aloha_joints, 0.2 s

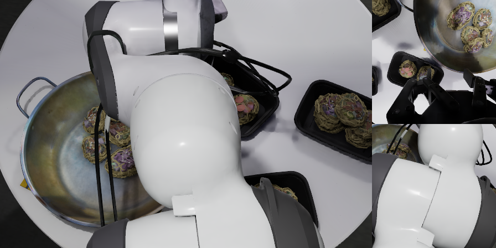R joints -20 40 -7 -83 6 123 22, 654 -308 164, 1 0 -100, 76 65 0, 71. Camera 141 -13 1105, 40 -25 -88, -53 -85 0
[-0.343, 0.698, -0.125, -1.452, 0.102, 2.153, 0.390, 0.80]

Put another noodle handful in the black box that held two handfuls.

[-0.292, 0.720, -0.134, -1.417, 0.100, 2.138, 0.500, 0.80]
